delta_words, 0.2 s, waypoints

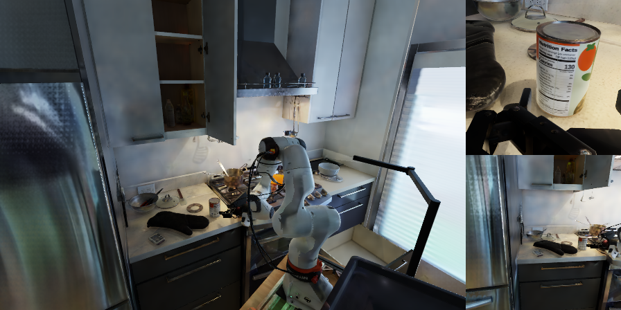R -63 806 1241, -83 26 50, 51 -1 86, 88. Camera 870, 0 33 94, 100 0 0

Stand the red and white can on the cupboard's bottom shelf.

R left 3 down 1 tipaway 0
